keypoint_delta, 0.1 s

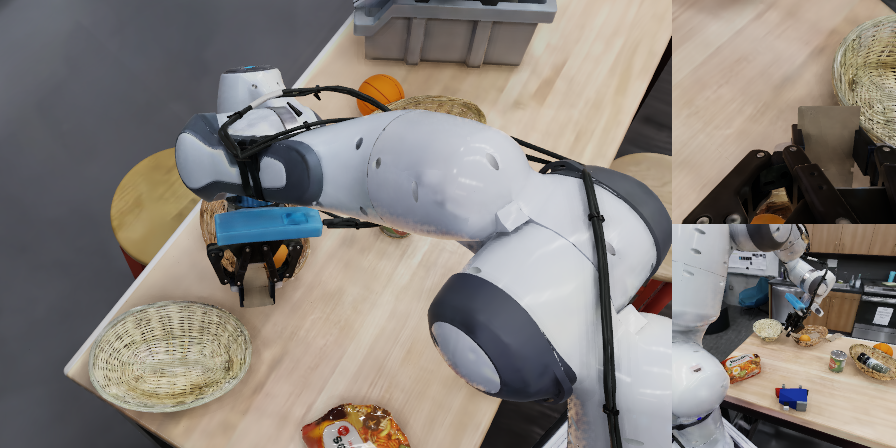R -119 921 408, -2 83 -56, -97 -15 -18, 41. Camera 997, 0 87 50, 100 0 0

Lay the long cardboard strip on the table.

R501499500462495493540507507
